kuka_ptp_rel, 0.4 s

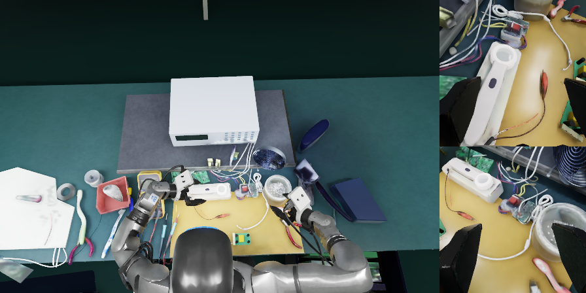R joints -29 -112 71 -17 89 -24 32, 232 -228 187, 58 57 -58, 62 -77 -14, 60. L joints -47 48 -33 5 -37 36 -51, 294 36 129, 10 -84 -53, -94 -26 24, 74. Camera 22 -18 1067, 43 -2 -90, -4 -100 0

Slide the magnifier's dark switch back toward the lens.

END
